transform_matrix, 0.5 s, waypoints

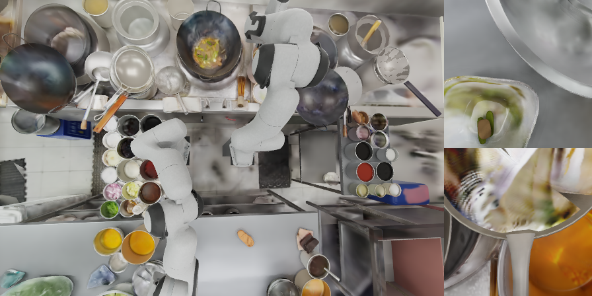R 612 -303 240, 5 0 -100, -2 -100 0, 11. L -757 214 176, -3 7 -100, 40 91 5, 25. Camera -89 -3 1053, 7 -8 -99, 0 -100 8
right matrix: 0.999 -0.020 0.047 0.612 -0.020 -1.000 -0.004 -0.303 0.047 0.003 -0.999 0.240; gripper: 0.011
left matrix: -0.915 0.402 -0.027 -0.757 0.400 0.914 0.069 0.214 0.052 0.052 -0.997 0.176; gripper: 0.025

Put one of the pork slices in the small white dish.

right matrix: 0.999 -0.013 0.047 0.612 -0.013 -1.000 0.001 -0.303 0.047 -0.002 -0.999 0.239; gripper: 0.000
left matrix: -0.860 0.507 -0.046 -0.694 0.493 0.852 0.174 0.438 0.128 0.127 -0.984 0.302; gripper: 0.026
